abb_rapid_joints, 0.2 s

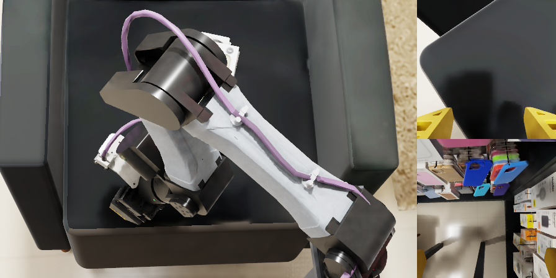R joints -13 77 98 -83 -6 -11, 274 -254 617, 47 0 -88, -1 -100 -1, 93. L joints 140 160 44 56 -1 -3, -261 420 64, -40 30 -86, 59 81 1, 53. Camera -271 14 1236, 11 38 -92, 99 -9 8
T_ROB_R: MoveAbsJ [-12.9,77.1,97.9,-83.4,-5.8,-10.6], vmax, fine, tool0;
T_ROB_R: g_MoveTo 93.0;
T_ROB_L: MoveAbsJ [140.5,160.2,44.3,55.9,-1.3,-2.9], vmax, fine, tool0;
T_ROB_L: g_MoveTo 52.9;

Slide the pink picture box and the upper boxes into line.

T_ROB_L: MoveAbsJ [134.5,160.5,39.0,63.4,-11.0,-16.1], vmax, fine, tool0;
T_ROB_L: g_MoveTo 53.4;
